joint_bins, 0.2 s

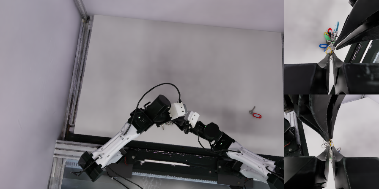R joints 57 73 35 30 -10 0, 190 50 204, 36 92 -13, 93 -37 -3, 1. L joints -42 70 68 -52 17 20, 197 84 215, 23 -61 -76, -93 -37 2, 3. Camera 11 173 1369, 23 3 -97, 11 -99 0

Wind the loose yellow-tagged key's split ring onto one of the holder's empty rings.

127 128 128 128 127 124 0 127 129 128 128 128 131 0
